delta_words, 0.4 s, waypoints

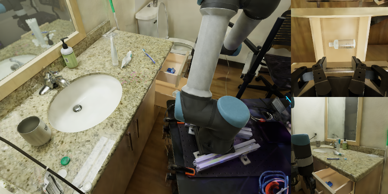R 319 698 917, -12 99 5, -38 1 -93, 53. Camera 618, 0 74 67, 100 0 0

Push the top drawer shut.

R left 29 down 5 away 8 tipaway 1 tipleft 4 open 1
